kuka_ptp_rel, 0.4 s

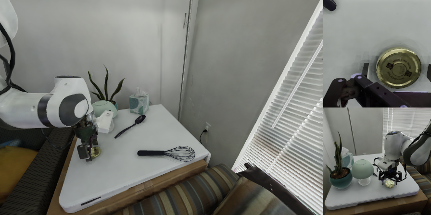R joints -11 49 21 -113 -39 155 -96, 558 140 8, 0 0 -100, -71 -71 0, 87. Camera 403 -304 439, 77 46 -45, 53 -85 5

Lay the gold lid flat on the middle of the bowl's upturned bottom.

PTP_REL {A1 0.16, A2 -0.02, A3 -0.08, A4 -0.02, A5 -0.07, A6 0.06, A7 0.14}
GRIP(84.0)
